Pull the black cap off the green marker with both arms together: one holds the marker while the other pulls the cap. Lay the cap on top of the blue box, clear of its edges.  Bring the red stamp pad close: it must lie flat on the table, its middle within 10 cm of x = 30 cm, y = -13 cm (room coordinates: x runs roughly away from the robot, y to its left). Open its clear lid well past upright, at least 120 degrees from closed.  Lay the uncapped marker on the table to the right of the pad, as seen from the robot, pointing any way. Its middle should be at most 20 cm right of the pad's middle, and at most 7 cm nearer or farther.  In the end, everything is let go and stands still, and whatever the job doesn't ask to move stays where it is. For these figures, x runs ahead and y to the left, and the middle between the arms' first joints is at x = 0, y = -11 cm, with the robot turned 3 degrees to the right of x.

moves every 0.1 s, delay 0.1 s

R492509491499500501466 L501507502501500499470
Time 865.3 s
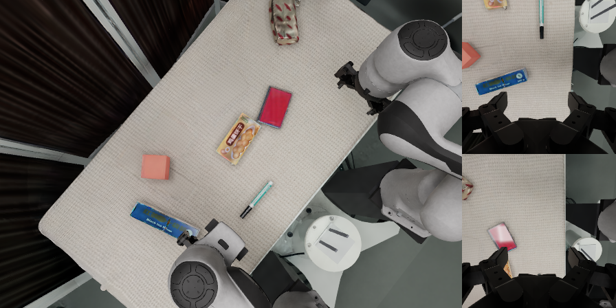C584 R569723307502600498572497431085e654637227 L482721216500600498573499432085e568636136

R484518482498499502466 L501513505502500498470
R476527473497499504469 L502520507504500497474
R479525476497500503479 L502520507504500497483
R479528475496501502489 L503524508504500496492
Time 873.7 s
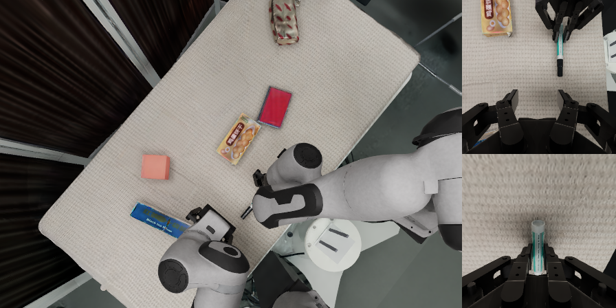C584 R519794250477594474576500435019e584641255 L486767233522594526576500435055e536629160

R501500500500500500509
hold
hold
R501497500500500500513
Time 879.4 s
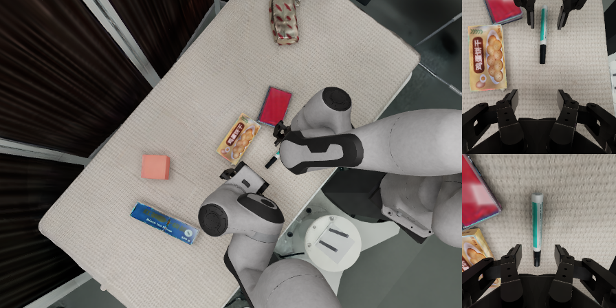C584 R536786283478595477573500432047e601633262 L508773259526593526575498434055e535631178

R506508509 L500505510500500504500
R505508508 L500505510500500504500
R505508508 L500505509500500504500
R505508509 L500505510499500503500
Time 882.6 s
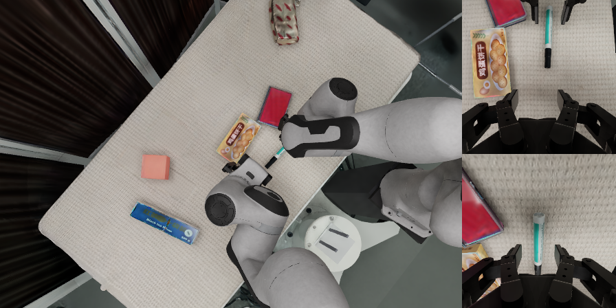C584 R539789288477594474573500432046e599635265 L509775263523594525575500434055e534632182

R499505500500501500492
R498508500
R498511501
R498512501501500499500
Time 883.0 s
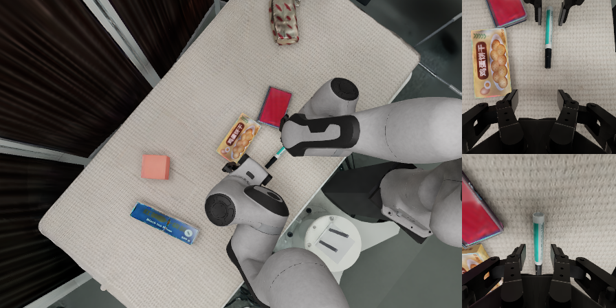C584 R539789288476594474572500431036e599635265 L509775264523594525575500434055e534632182

R497514502
R496516503501501499500
R495515504
R495515506
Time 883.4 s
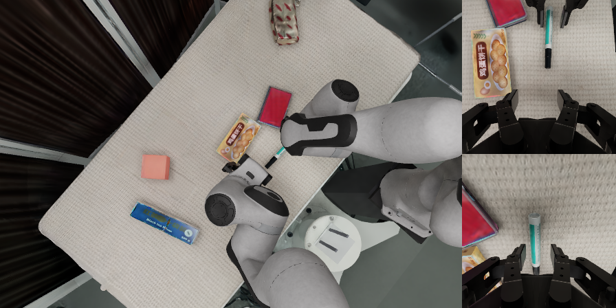C584 R540791287475593473572499430036e597635266 L509775264523594525575500434055e534632182

R495514507
R495514507
R495514507
R495514507
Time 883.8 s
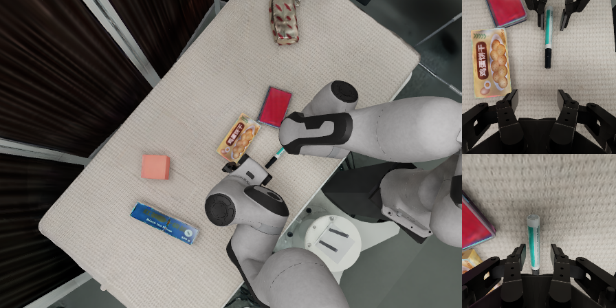C584 R540793286475593473572499430036e595636266 L509775264523594525575500434055e534632182

R495513508
R495513508
R495512508
R495511508
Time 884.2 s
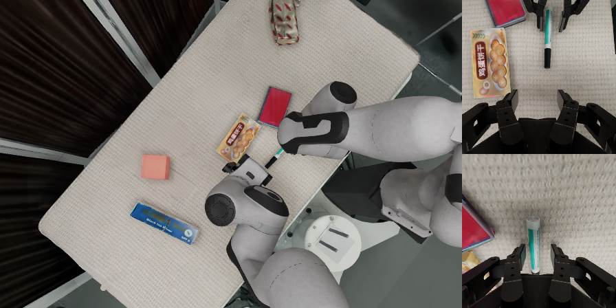C584 R539794286475593473572499430036e594637267 L509775263523594525575500433055e534632182

R496509508
R496509508
R496508508
R496507506
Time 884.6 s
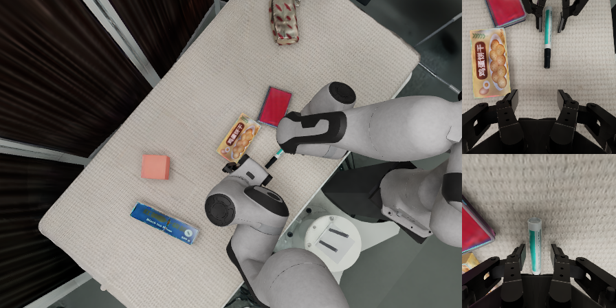C584 R539795287475593474572499430036e593638267 L509775263523594525575500433055e534632182

R500500500500500500500
hold
hold
hold
R500499500500500500490
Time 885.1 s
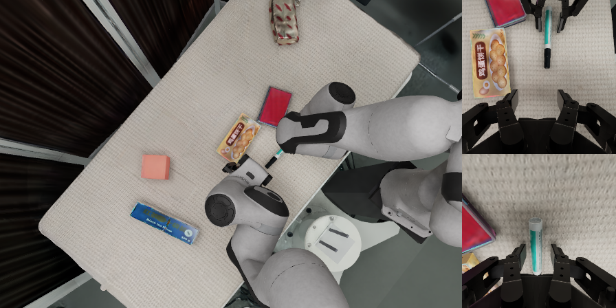C584 R539795287475593474572499430036e593638267 L509775263523594525575500433055e534632182

R499499501500500500490
R500499500500500500467
R501500500500500500474
R501500500500500500476
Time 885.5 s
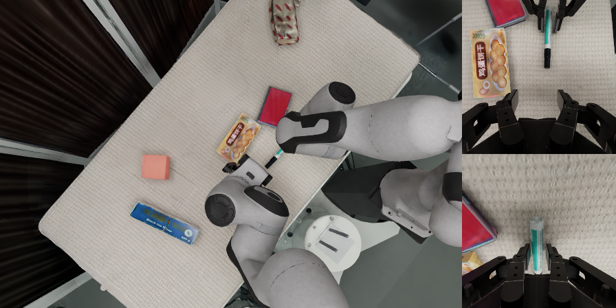C584 R539794287475593474572500430019e593638267 L509775263523594525575500433055e534632182

R502500500500500499485
R502500500500500499485
R502500500500500499485
hold
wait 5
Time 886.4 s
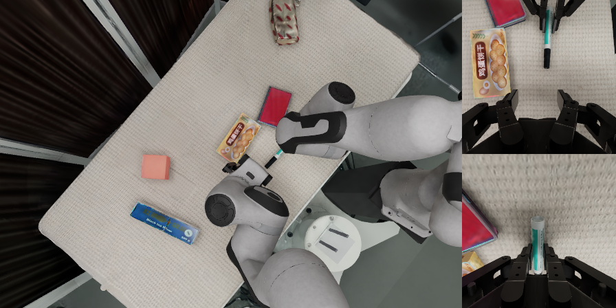C584 R538794287475593474572500430015e593638267 L509775263523594525575500433055e534632182

hold
hold
hold
hold
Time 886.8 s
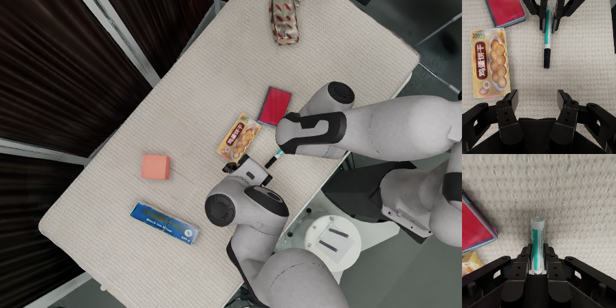C584 R538794287476593474572499430015e593637267 L509775263523594525575500433055e535632182

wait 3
R497492499 L504501503
R493483498 L508503507
R488474496 L512504511
R483467495 L513505514501501500500
R485471494 L510506513
